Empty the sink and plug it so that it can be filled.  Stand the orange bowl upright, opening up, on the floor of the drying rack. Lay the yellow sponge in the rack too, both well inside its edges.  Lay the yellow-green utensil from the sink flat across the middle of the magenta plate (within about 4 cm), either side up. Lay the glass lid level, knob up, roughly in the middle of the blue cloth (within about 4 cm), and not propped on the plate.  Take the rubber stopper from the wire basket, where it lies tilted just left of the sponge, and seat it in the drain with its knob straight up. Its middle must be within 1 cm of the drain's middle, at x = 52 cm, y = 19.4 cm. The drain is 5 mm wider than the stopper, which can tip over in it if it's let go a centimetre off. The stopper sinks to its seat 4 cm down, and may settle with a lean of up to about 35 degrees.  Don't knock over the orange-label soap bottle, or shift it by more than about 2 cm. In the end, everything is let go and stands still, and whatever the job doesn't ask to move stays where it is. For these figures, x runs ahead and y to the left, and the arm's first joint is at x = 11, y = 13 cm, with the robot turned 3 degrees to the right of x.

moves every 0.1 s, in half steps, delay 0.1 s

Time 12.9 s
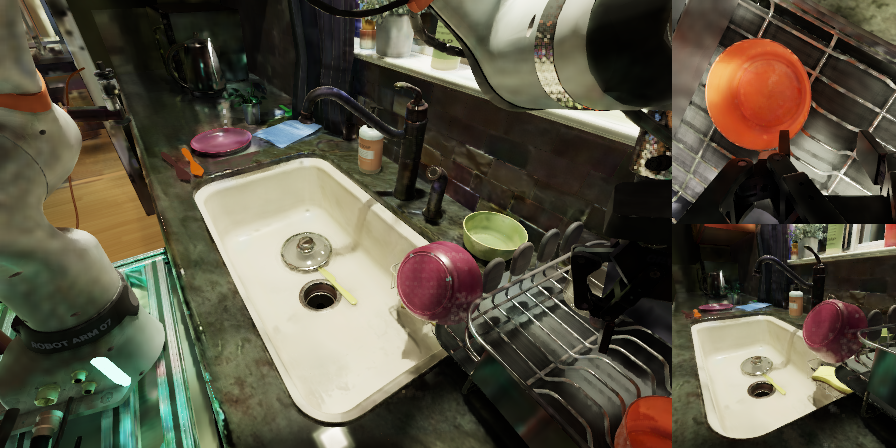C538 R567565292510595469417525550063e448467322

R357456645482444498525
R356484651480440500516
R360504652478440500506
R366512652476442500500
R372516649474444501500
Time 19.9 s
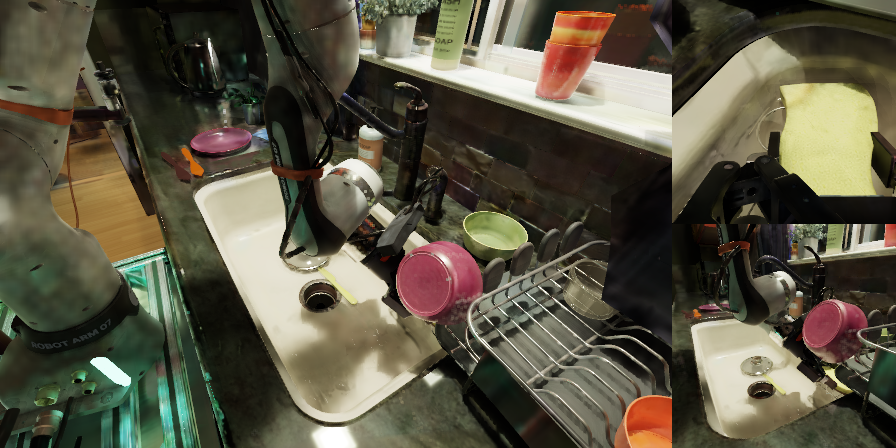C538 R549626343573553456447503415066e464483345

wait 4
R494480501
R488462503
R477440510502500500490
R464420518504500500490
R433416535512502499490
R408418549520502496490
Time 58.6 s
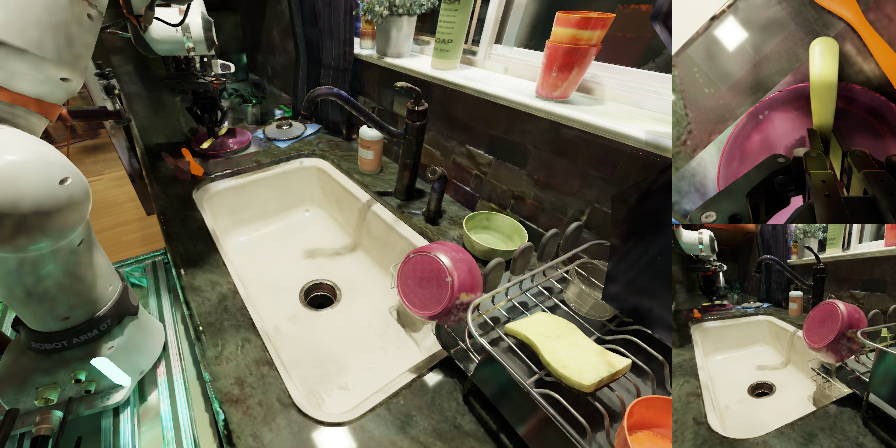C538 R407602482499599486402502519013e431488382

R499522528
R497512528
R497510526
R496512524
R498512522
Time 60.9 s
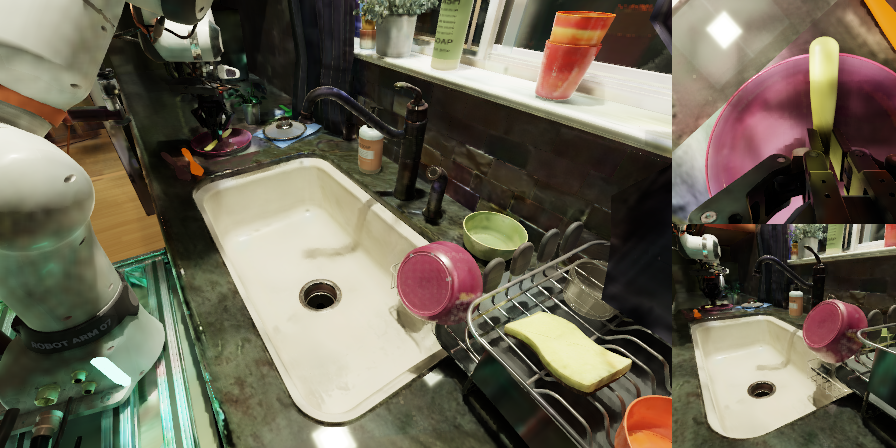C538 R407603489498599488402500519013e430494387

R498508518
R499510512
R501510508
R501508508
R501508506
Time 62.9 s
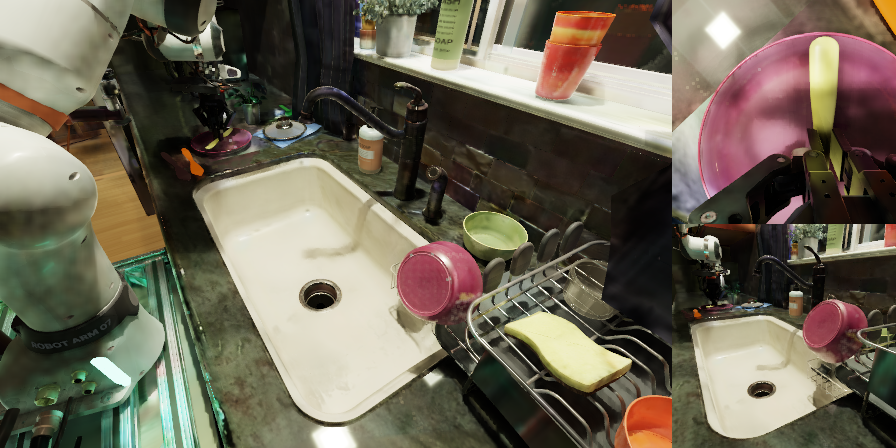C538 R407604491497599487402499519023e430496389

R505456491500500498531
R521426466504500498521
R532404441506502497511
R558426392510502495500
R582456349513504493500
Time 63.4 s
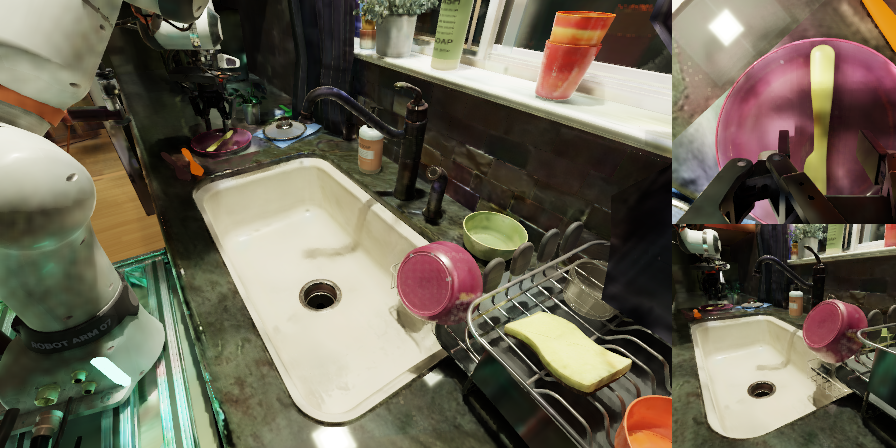C538 R410594489498599489402500520053e430489382

R595492320517504492500
R599512301519506490500
R598524291519508488500
R596526292519508486500
R593534296517514486500
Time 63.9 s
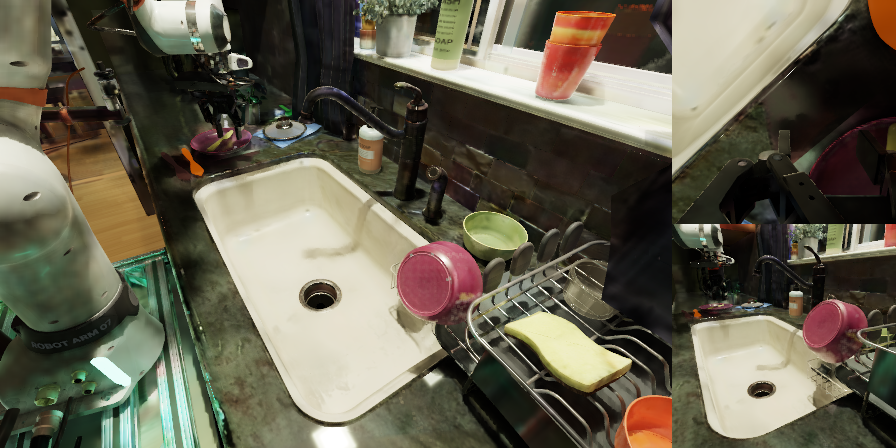C538 R427595462501600498403501523053e430470361

R591542304515518487500
R588558315511524487500
R587570325507528487500
R583586339503532490500
R580596352501538490500
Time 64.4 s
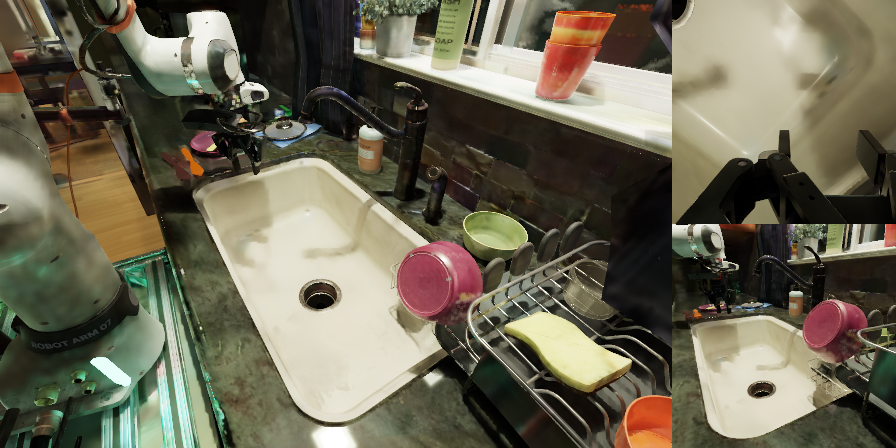C538 R445606430507600500407506536053e425462347

R581600361499542490500
R580602372499546492500
R589590381502548496500
R598578390502552498500
R611552401504554498500
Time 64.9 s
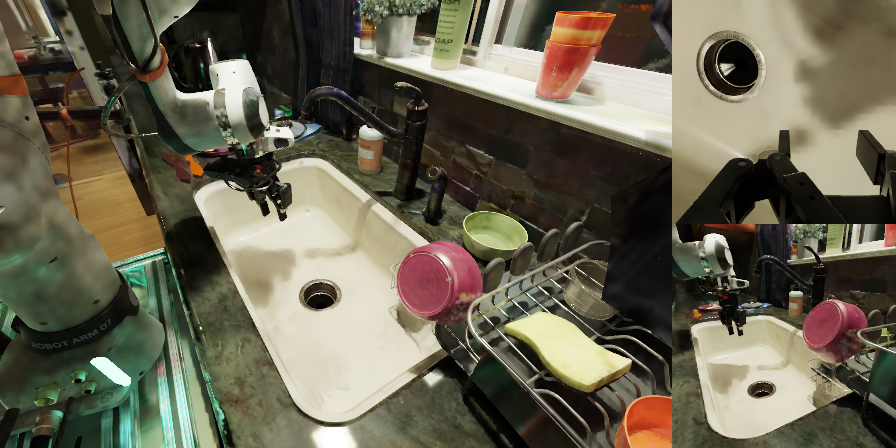C538 R466622404514599493421515559053e433464346

R622530410504554496500
R637504424505552493500
R646488433505552491500
R651480437505552491500
R650478435505552491500
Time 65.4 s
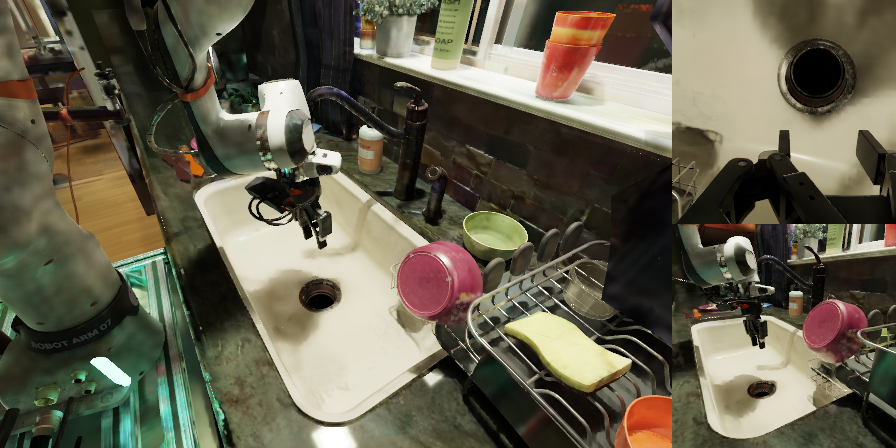C538 R493622386516598489445518582053e441466343

R652480435503550494500
R654484435503546494500
R651494441504536498500
R650504449504526500500
R631514463502516502500
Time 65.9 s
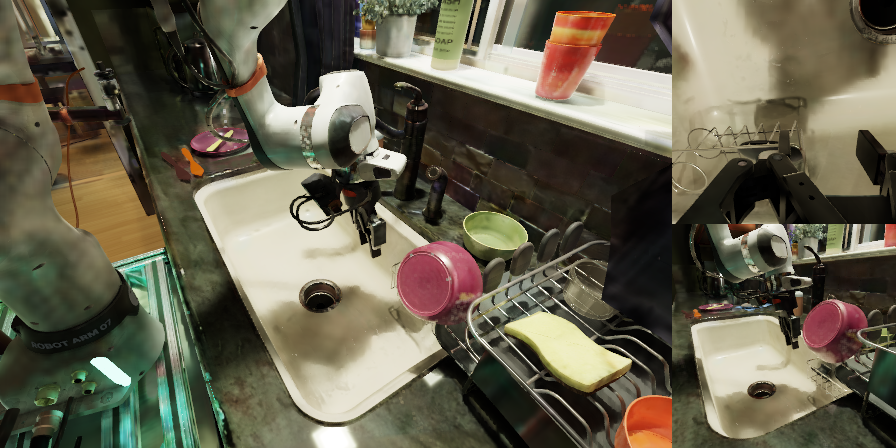C538 R523616373518597486471519594053e447468339

R616520473502510504500
R587524485502504504500
R564524494
R534522503
R515520507
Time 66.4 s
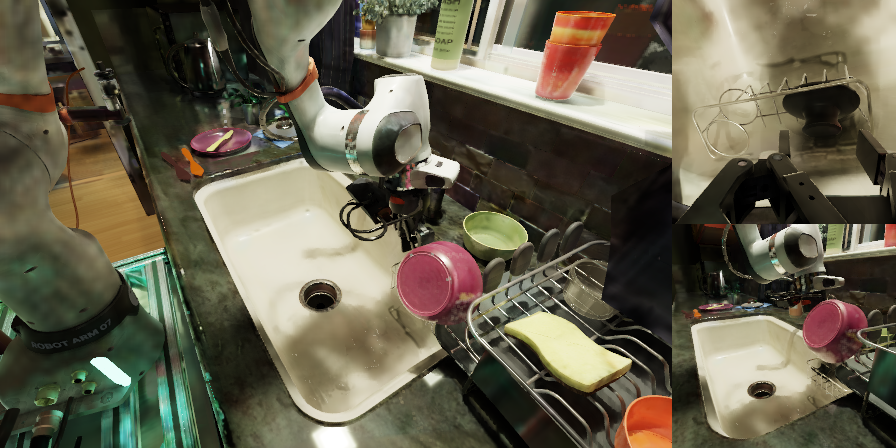C538 R540617368518597486475519595053e455472338

R503516508
R497514506
R495512507
R495512507
R496512504
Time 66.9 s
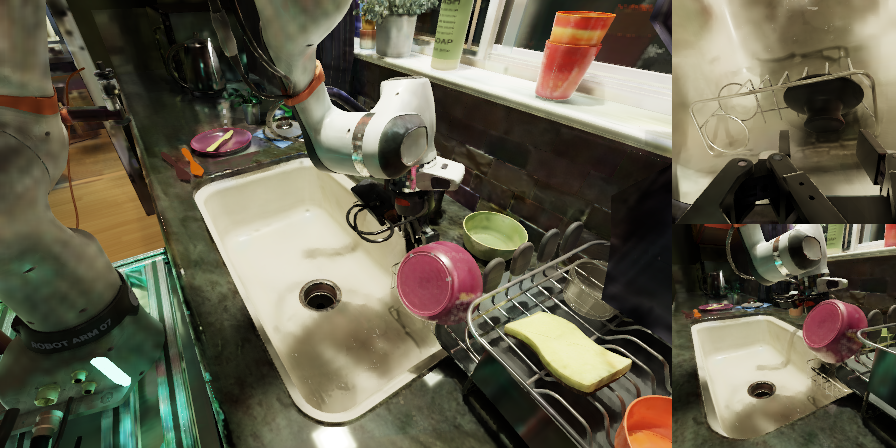C538 R541618368518597486475518595053e457474338

R498508502
R500506500
hold
hold
hold
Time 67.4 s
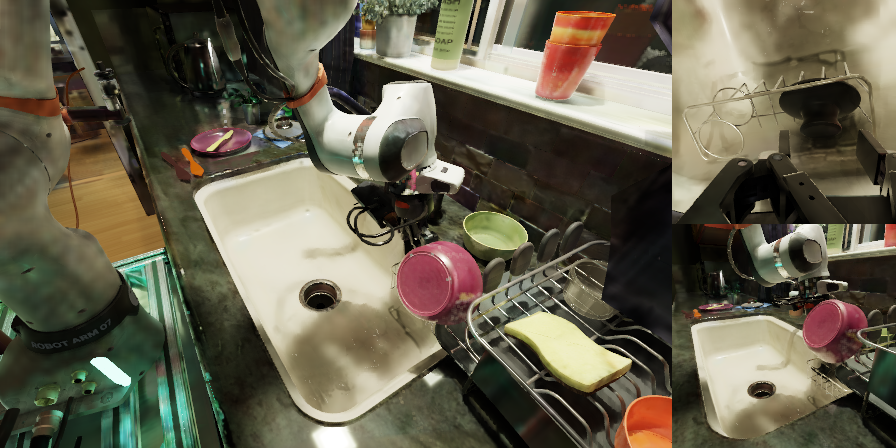C538 R541619369516598486475517595053e458475338

hold
R508516499506500499500
R516532498510500499500
R520550500512500499500
R522564500512498499500
R518566504510498499500
R517562506508498497500
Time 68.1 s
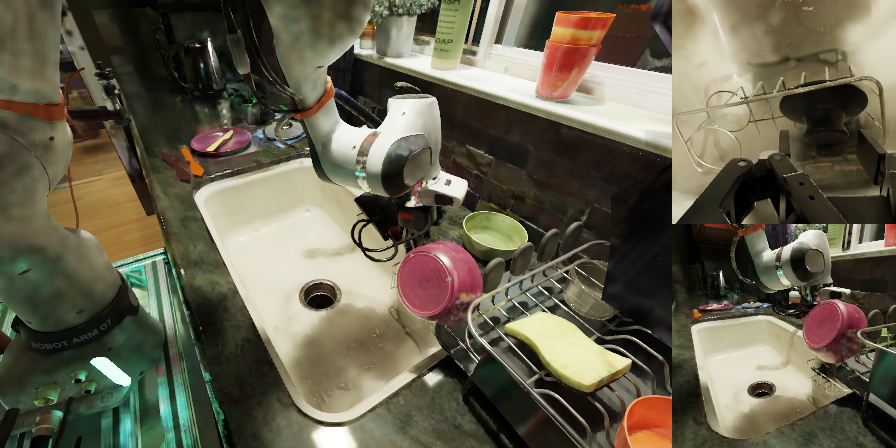C538 R542626367515598490475513596053e462478337

R517554506
R517546504
R514530503
R512518503
R510506503
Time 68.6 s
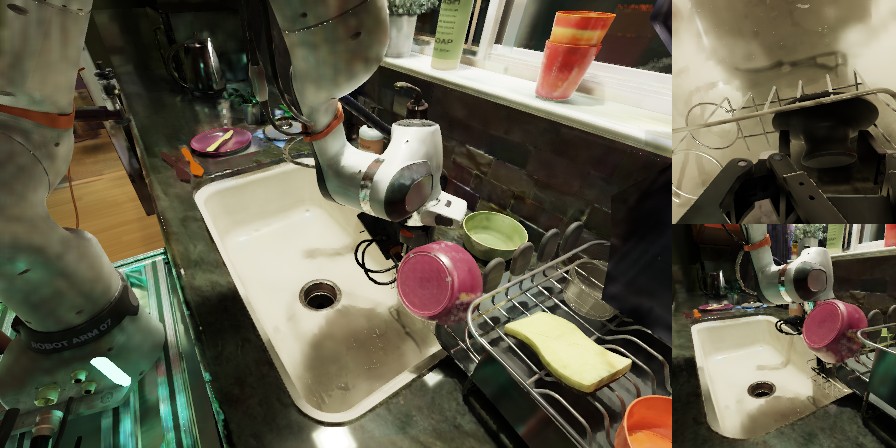C538 R543634368514599492475511596053e467483338

R508500503
R508500503
R506500503
R504502502
hold
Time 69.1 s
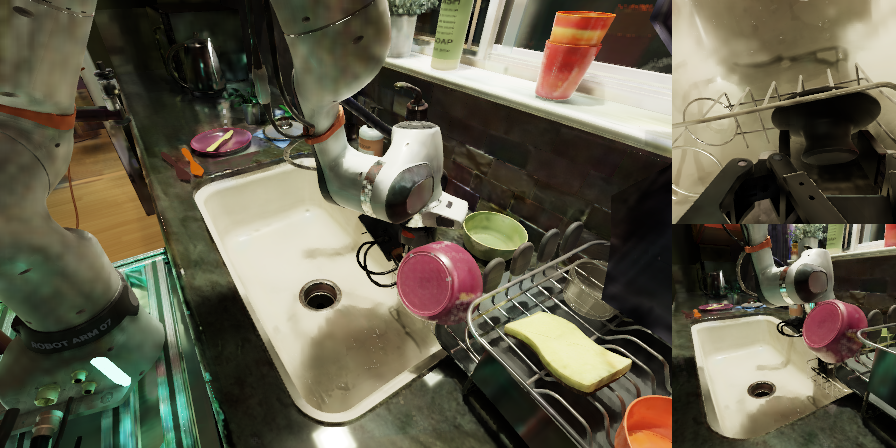C538 R544634368516598493474511596053e468484339

hold
hold
hold
hold
hold
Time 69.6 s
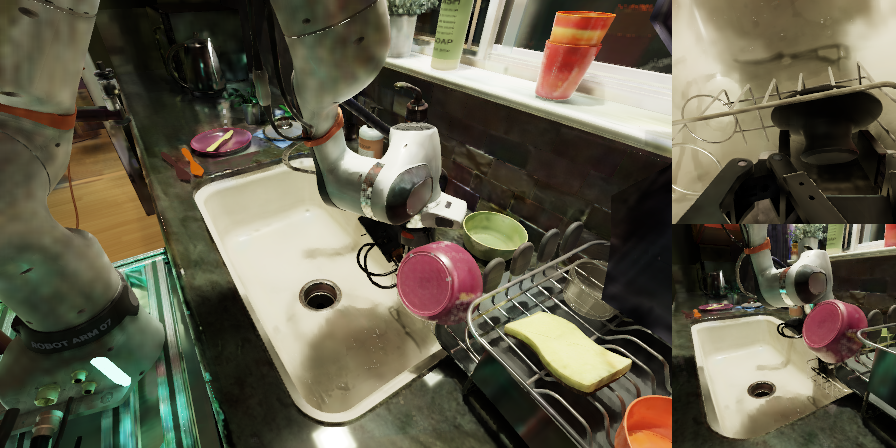C538 R545634368517598493474512596053e468484339

hold
hold
R498498500500500502460
R498498500500500502460
R498498500500500502460
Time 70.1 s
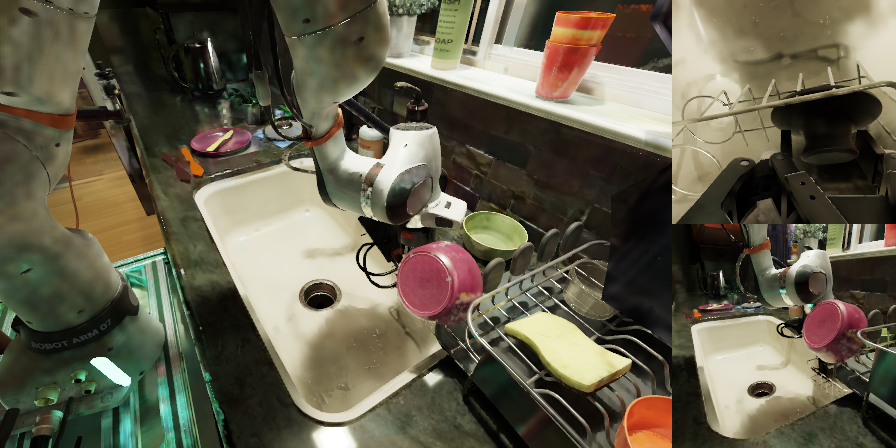C538 R545634368517598493474511596041e468484339

R498498500500500502460
R498498500500500502460
R498498500500500502460
hold
hold
hold
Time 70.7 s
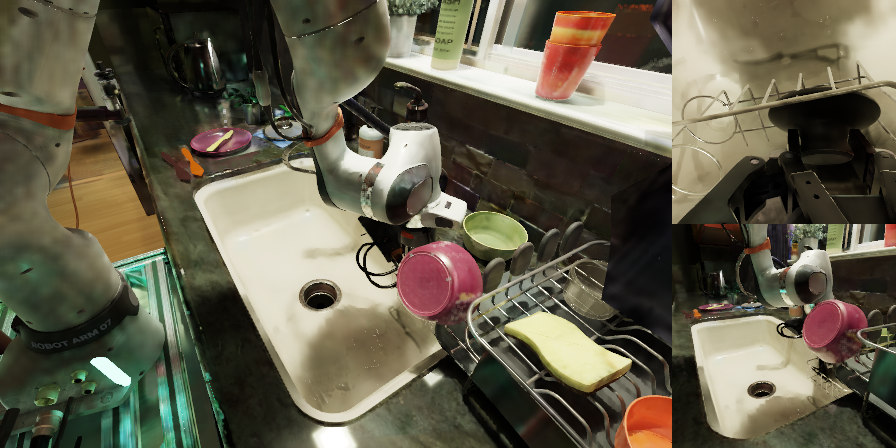C538 R545634368517598493475511596041e468484339

hold
R498478500
R498456500
R498426498
R500402498
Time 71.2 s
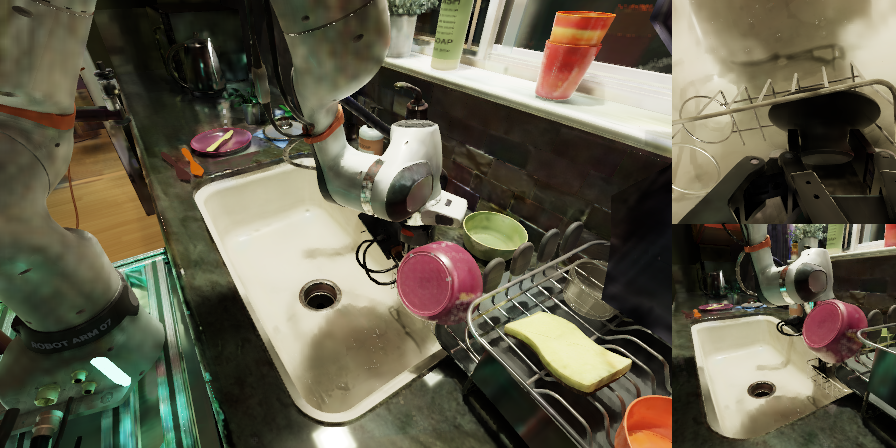C538 R544632369516599493475511596041e466482338

R487382495500504500490
R473374495500506500490
R418400488505526506490
R365430479507544511490
R323472473508562515490
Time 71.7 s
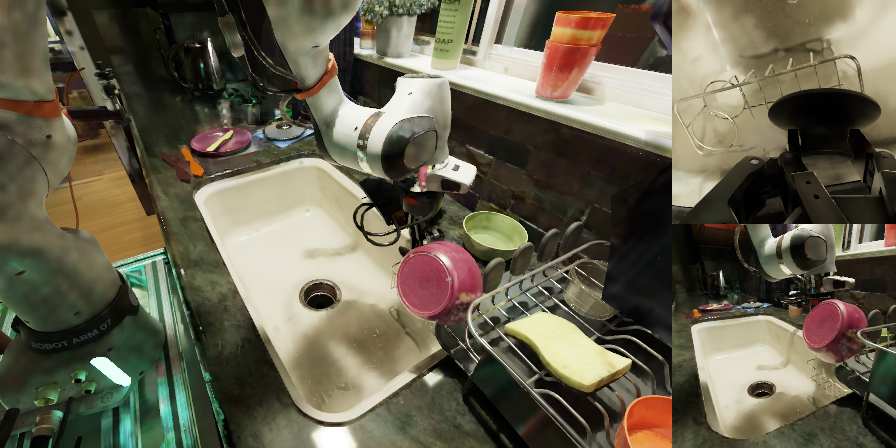C538 R539614370512599494484508598041e456472335

R302498471506574518490
R313540482499584512490
R333574496494588505490
R373612516489588495490
R408642529485582487490
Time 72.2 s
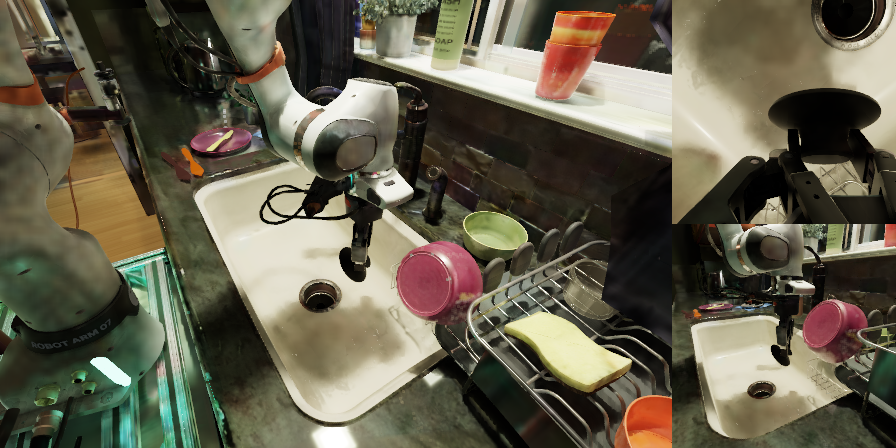C538 R506622368499599490532510594041e447468339

R436658540480582482490
R452666547476580476490
R471642549471576469490
R487614552464570463490
R499582552462564458490
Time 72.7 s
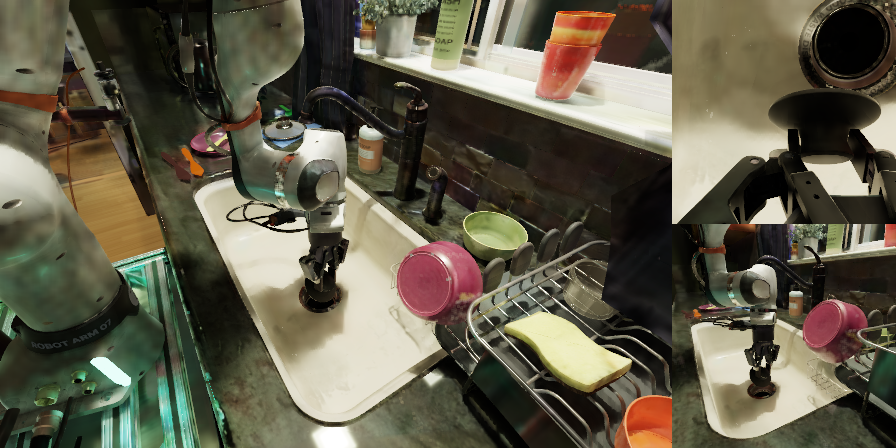C538 R490647375500596474574518565041e450480360

R505558548460560456490
R510540543463552455490
R514532537468546457490
R519524526476534464490
R522520518481526472490
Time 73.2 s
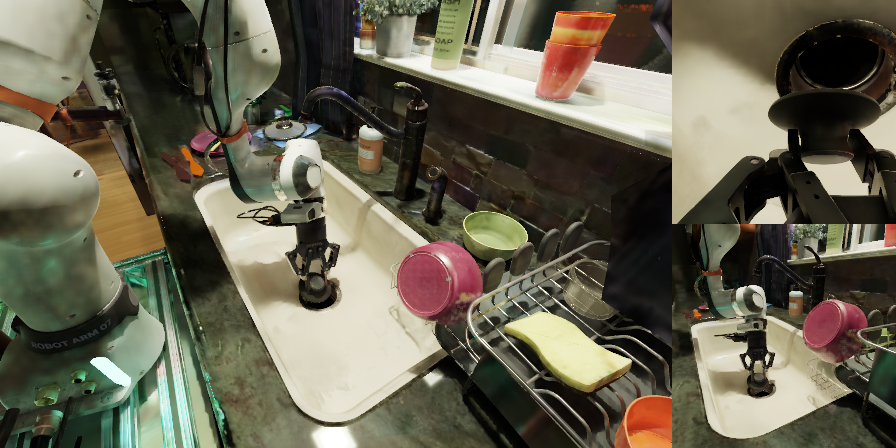C538 R485655383508587452593511535041e441492381

R527514509488516479490
R528508503492510485490
R528502501497506488490
R526500501499504492490
R522498504499502492490
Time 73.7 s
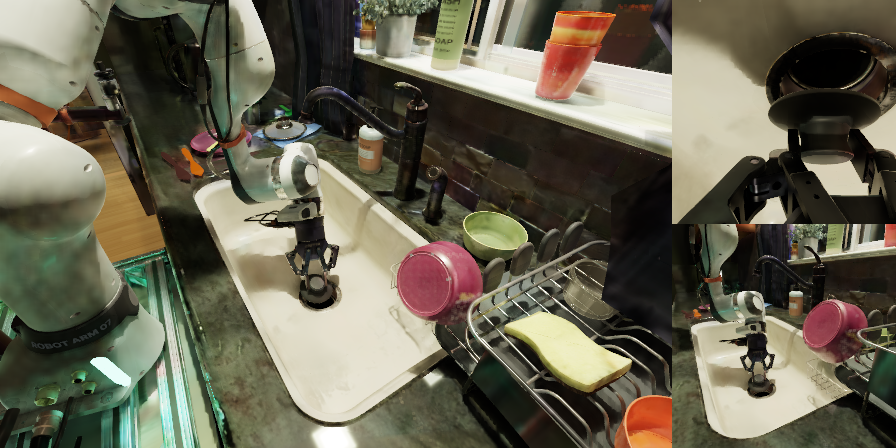C538 R486657384510584447596507529041e438497386

R520498504499502492490
R517500504499502494490
R508502503
R504502502
hold
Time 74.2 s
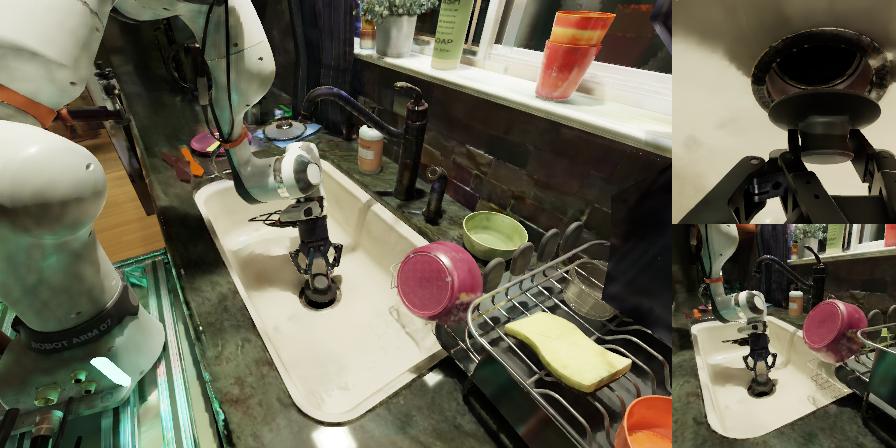C538 R489657384512584447596504528041e437497386

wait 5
R496506502
R496514504
R494520505
R495528507
R495530507e494528519
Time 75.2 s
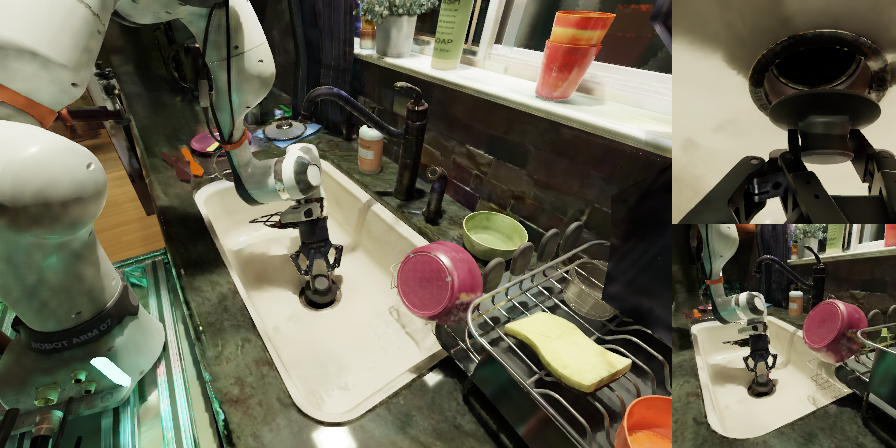C538 R489658384512584446596504528041e437499387

R496530504e492528519
R498528504
R502526502
R506526501502494502490
R508526501502494502490
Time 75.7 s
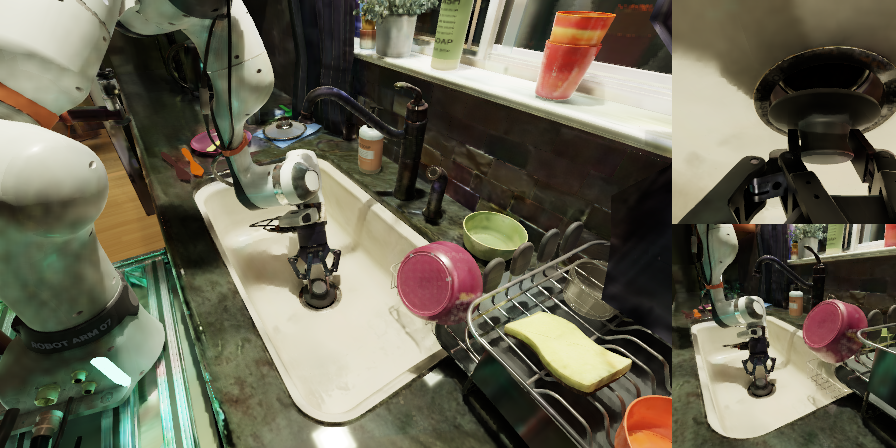C538 R487662384511583445597504526041e436503390

R508528503504494502490
R508530503504494502490
R508532503504494502490
R506536503504496502490
R507538505504496502490e498534516
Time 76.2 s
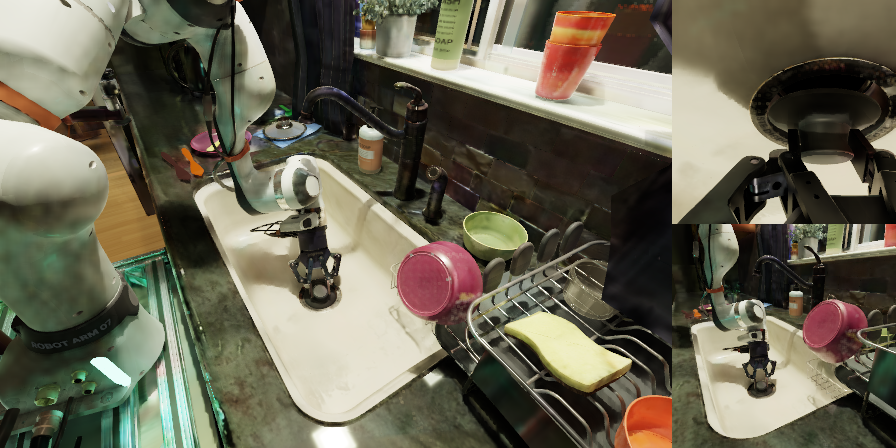C538 R488665383512582445596504526041e437506391

R505540506504496502490e498534516
R505532506504494502490
R505522506504494502490
R507514505504494502490
R507508505504494502490
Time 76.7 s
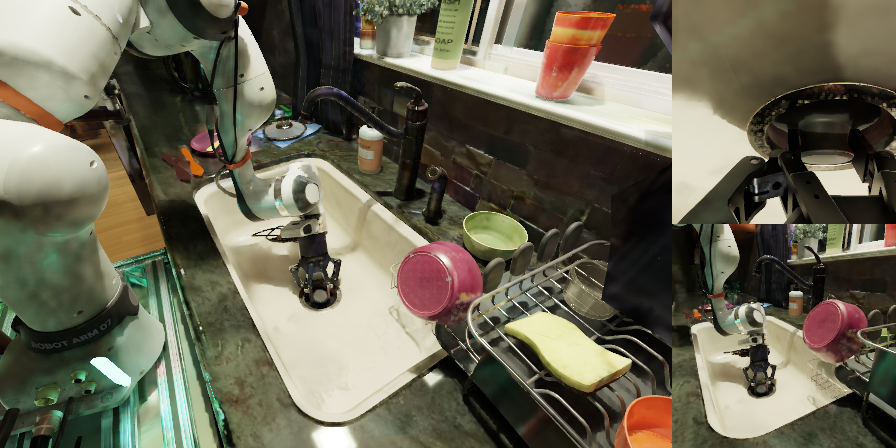C538 R488669383512583445597503526041e437510393

R507506505504494502490
R504506504504494502490
R502506502504496502490
R500504500
hold
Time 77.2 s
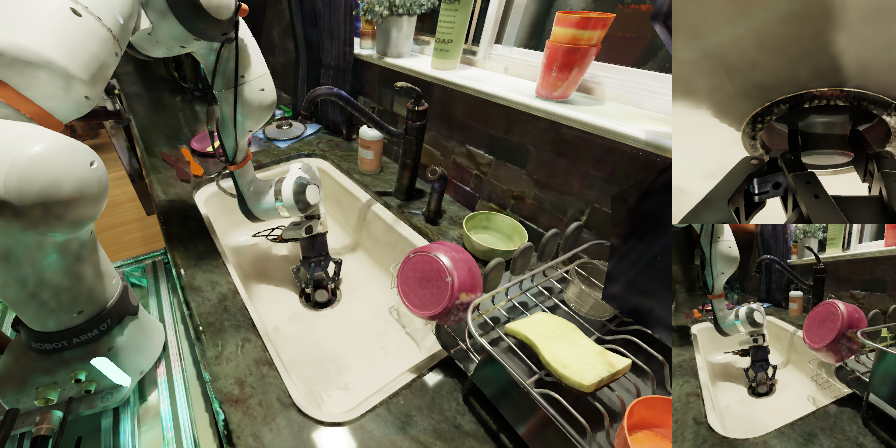C538 R489670384512584447596504528041e437510393

hold
hold
hold
hold
hold
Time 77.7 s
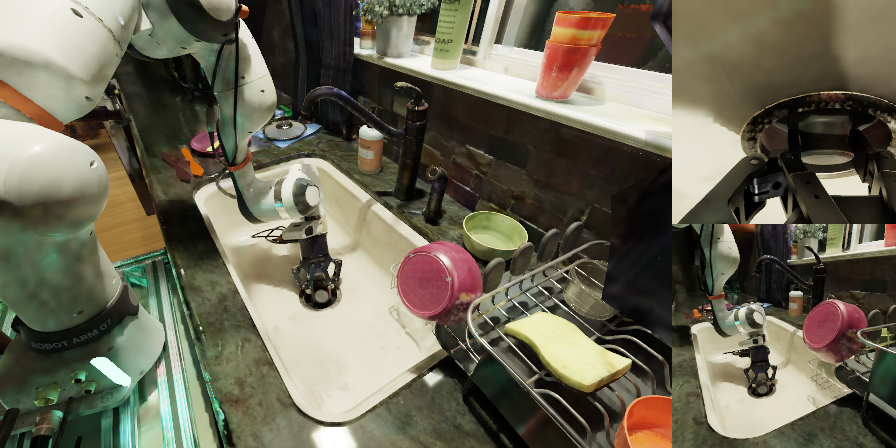C538 R489671384512584447596504528041e437511393

hold
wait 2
R500496498500500500514
R500496500500500500511
R500496500500500500511
R498498500500500500506
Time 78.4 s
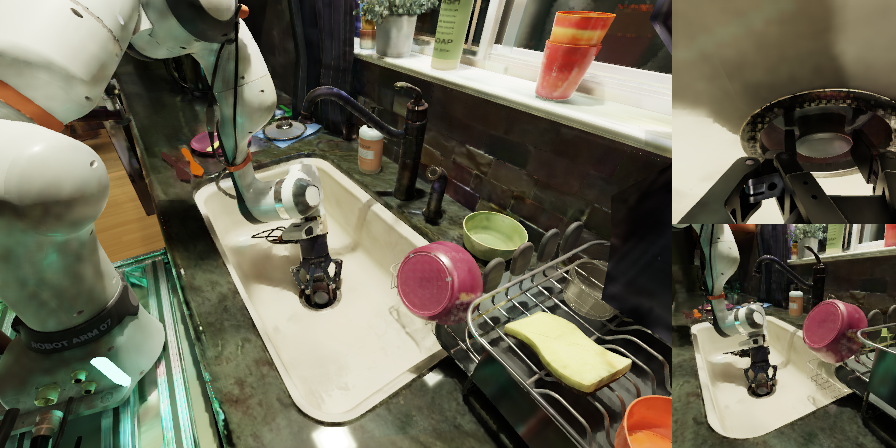C538 R489670384513584447596503528052e436510393

R496498502
R494498503
R496500500
hold
hold
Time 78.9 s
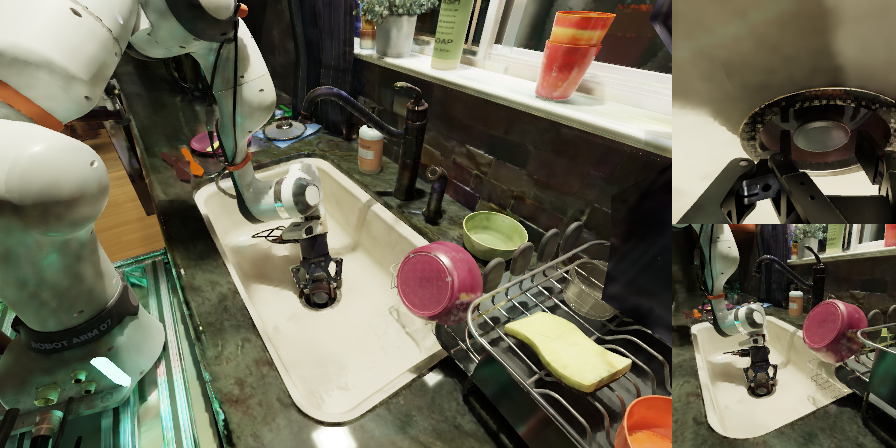C538 R489670384513584447596503528052e436508392

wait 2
R496482504
R495464507
R494436501506500503500
R495410490515500505500
R497398472525500510500
R500396456537500512500
R498412454535500513500
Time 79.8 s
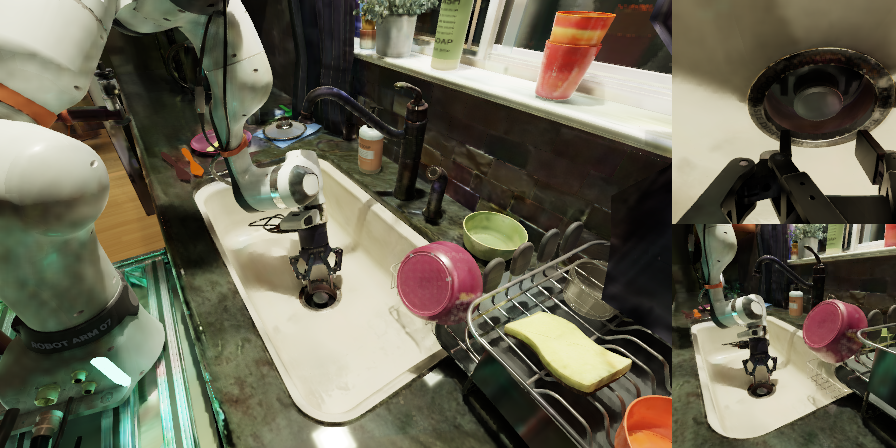C538 R489658384511589455596503528052e437498386

R496428456531500511500
R495452472521500508500
R493474489513498505500
R494490501506498503500
R497498506
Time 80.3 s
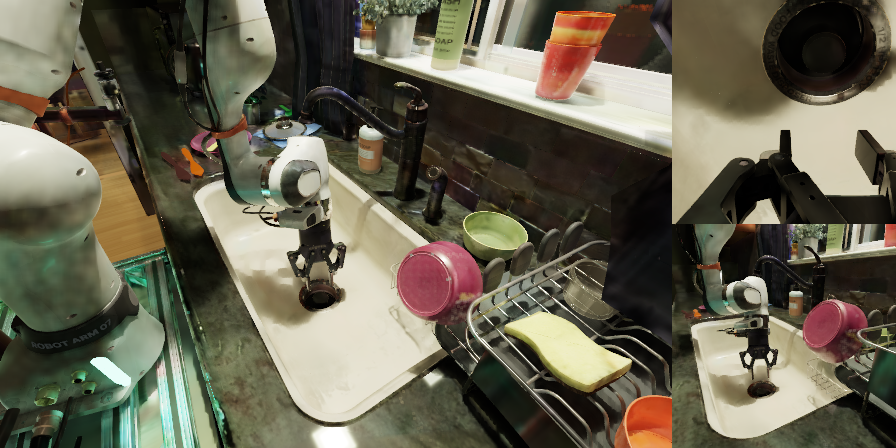C538 R488649377506594467596503527052e441485375

R503502506
R506502503
R508500501
R508500501
R506500501
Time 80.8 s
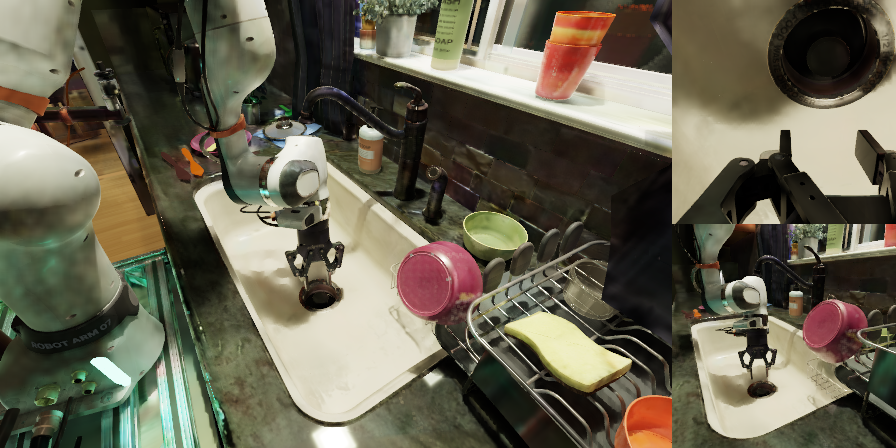C538 R488649378506595468596504528052e441485374

R504500504
R502500504
R502500504
hold
hold
